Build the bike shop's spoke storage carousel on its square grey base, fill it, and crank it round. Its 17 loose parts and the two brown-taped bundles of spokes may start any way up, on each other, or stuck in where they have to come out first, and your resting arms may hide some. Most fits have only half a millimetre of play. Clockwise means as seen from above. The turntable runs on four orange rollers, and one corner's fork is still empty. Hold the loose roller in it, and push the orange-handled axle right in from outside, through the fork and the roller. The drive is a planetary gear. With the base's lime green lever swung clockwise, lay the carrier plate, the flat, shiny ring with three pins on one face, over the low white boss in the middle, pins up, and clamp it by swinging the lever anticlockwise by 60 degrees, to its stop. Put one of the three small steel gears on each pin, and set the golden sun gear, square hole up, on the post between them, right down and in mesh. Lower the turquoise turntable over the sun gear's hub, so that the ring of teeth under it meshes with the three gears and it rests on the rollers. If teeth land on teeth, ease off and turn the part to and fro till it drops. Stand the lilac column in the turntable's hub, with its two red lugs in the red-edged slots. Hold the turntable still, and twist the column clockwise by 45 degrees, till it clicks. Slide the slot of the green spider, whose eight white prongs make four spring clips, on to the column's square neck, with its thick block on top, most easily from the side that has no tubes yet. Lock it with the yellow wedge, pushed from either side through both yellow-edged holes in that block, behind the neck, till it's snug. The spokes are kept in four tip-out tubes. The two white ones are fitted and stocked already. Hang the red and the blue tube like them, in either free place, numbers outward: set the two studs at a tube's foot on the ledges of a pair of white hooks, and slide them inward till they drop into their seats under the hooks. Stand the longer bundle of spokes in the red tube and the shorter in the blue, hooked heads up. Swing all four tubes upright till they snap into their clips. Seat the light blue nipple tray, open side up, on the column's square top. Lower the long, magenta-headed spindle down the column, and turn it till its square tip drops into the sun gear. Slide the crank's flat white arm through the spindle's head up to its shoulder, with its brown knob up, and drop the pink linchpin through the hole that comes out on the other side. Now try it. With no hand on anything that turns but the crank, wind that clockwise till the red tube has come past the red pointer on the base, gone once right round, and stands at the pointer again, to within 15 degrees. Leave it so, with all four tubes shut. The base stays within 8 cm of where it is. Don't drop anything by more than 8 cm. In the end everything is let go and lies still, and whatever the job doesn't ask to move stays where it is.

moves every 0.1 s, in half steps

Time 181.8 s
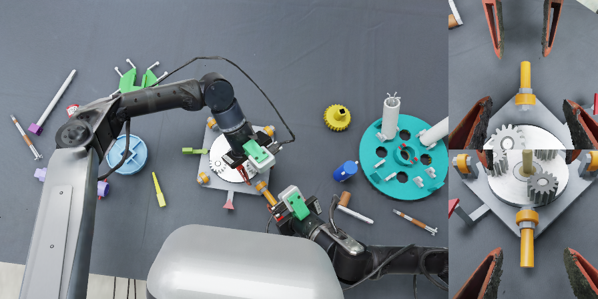C575 R533737287452564560580504560047 L522728298541571442420498441056

R557398572506502497500 L497376506
R560394575508502497500 L497374508
R557394574508502497500 L497378504
R557392574506502497500 L497378504
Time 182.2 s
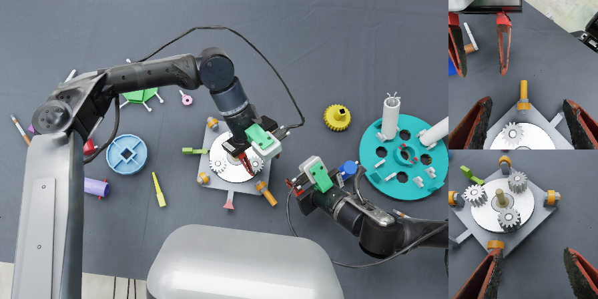C575 R541722297452564560580504560047 L522707299541571443420499441056

R553398570506502499500 L497402504
R553402568508504499500 L497426504
R537440542508504497500 L498462500
R521470522506504497500 L498488498
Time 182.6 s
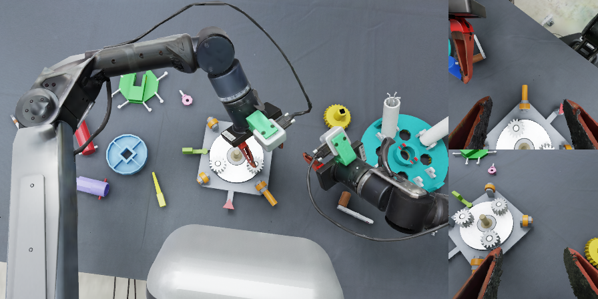C575 R548706308453563562580502559047 L522692300541572444419500441056

R508496503
R506500501
R506500501
R506500501
R504500502
